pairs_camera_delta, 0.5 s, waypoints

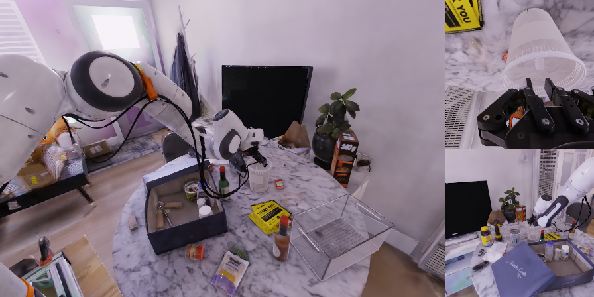R 189 69 841, 58 55 60, -43 -42 80, 28. Camera 617, -8 -87 -48

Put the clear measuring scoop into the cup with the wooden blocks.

position x=-9 y=-76 z=-46 rotation rx=-6.5 ry=-5.6 rz=+10.4 grip=-1
